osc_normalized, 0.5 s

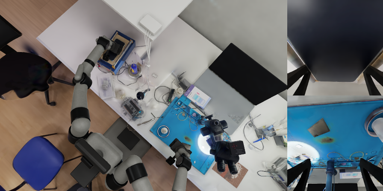R 319 -318 159, 32 0 -95, 0 100 0, 79. L 538 472 127, 38 7 -92, -21 98 -1, 85. Camera 200 -108 1433, 16 14 -98, 67 -74 0

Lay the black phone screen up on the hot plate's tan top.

[0.000, 0.000, 0.000, 0.000, 0.000, 0.000, -0.77, 0.002, -0.002, 0.000, 0.000, 0.000, 0.000, 0.03]
